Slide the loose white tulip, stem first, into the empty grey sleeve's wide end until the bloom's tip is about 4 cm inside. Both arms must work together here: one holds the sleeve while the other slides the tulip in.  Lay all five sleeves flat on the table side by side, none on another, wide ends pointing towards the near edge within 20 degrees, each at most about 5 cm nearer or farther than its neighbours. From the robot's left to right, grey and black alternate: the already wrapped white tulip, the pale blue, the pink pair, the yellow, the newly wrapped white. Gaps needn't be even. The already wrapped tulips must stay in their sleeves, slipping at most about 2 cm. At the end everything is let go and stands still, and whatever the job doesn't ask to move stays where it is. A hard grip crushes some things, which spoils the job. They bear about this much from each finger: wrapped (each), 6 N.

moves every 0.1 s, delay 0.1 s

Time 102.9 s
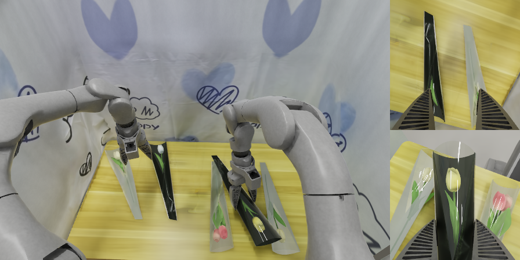C544 R547718363511595472405503470076e560586337 L438694402497599512403500474094e408572326

R509499501502519500500e525499498
R507502500501519501500
R509505502501518500500
R505509503501511500500
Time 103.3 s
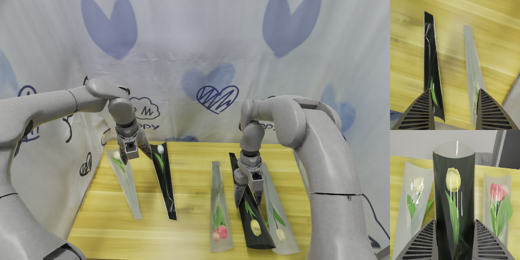C544 R550718362504595470400503497076e567586336 L438694402497599512403500474094e408572326

R503510503501505500500e519511501
R500510501e522515501
R498508501500503501500
R499507501
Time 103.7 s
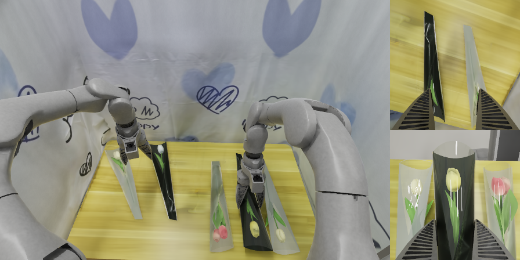C544 R551721362503595470400504501076e572588336 L438694402497599512403500474094e408572326

R498507503501502501500e514511500
R500507503e519513499
R500507501500503501500
R500505501
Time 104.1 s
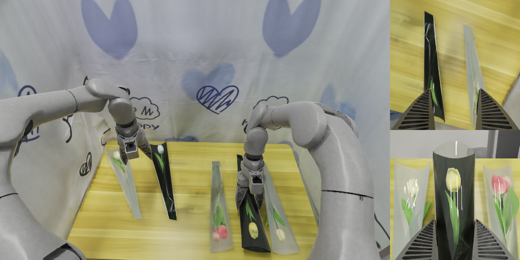C544 R552724362502595470400503503076e576591336 L438694402497599512403500474094e408572326

R498503503
R499501503e508505499
R499500502e508505499
R498501502
